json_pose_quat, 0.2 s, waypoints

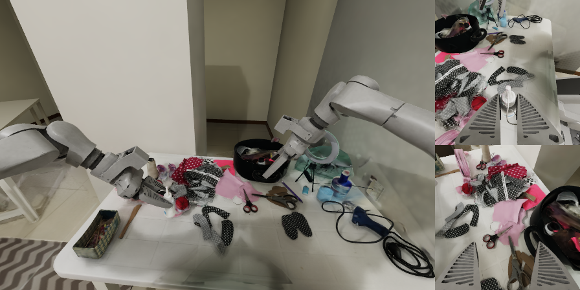R 456 -184 191, 22 42 -88, 88 -47 0, 119. L 300 192 162, 14 -66 -74, -98 -20 -1, 34. Base. Camera -119 28 616, 87 0 -50, 1 -100 1
{"right": {"position": [0.456, -0.184, 0.191], "rotation": [0.125, -0.831, -0.500, -0.209], "gripper": 0.119}, "left": {"position": [0.300, 0.192, 0.162], "rotation": [0.227, 0.722, -0.590, 0.282], "gripper": 0.034}, "base": [0.000, 0.000, 0.000]}

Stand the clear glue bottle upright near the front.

{"right": {"position": [0.456, -0.184, 0.192], "rotation": [0.126, -0.832, -0.501, -0.204]}, "left": {"position": [0.279, 0.185, 0.149], "rotation": [0.241, 0.698, -0.616, 0.275], "gripper": 0.022}}
